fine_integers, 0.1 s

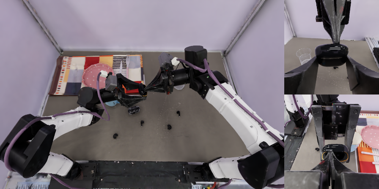R 284 -23 310, -15 98 -13, 99 15 -3, 0. L 289 -4 274, 12 -96 24, -99 -12 2, 54. Camera 12 -10 801, 45 1 -89, 1 -100 0
28363,-2330,31010,-11982,-13638,-10177,0,28906,-365,27377,11146,-9676,14015,5369

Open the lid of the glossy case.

28722,-1939,32021,-11973,-13845,-10506,0,28716,-591,27676,10958,-9805,13988,3474
